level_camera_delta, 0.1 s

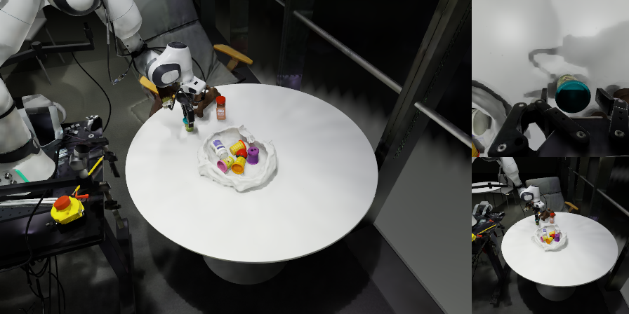R -206 853 1090, 0 100 0, -37 0 93, 71. Camera 901, 0 70 71, 100 0 0

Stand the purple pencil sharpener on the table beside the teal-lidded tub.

R508467491500500500499
